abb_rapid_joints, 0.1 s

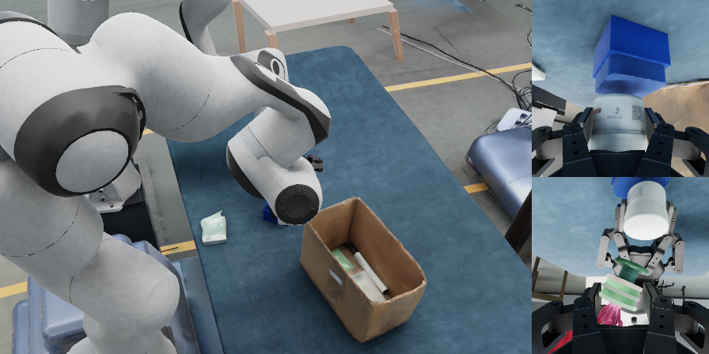R joints 43 -13 -21 -157 100 142 -9, 390 14 207, 26 80 -54, -96 26 -7, 40. L joints 15 16 -20 -143 -64 122 -72, 375 44 94, -21 -81 -55, 97 -25 -1, 48. Camera 111 -695 965, 21 65 -73, 95 -31 0
T_ROB_R: MoveAbsJ [43.4,-12.8,-21.4,-157.0,100.2,142.5,-9.2], vmax, fine, tool0;
T_ROB_R: g_MoveTo 40.2;
T_ROB_L: MoveAbsJ [14.9,15.8,-20.1,-143.3,-64.3,121.6,-72.2], vmax, fine, tool0;
T_ROB_L: g_MoveTo 47.9;

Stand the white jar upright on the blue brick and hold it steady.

T_ROB_R: MoveAbsJ [43.8,-15.4,-20.0,-162.5,120.5,142.1,-31.3], vmax, fine, tool0;
T_ROB_R: g_MoveTo 1.9;
T_ROB_L: MoveAbsJ [14.7,19.3,-20.1,-141.1,-65.0,122.5,-71.3], vmax, fine, tool0;
T_ROB_L: g_MoveTo 7.9;
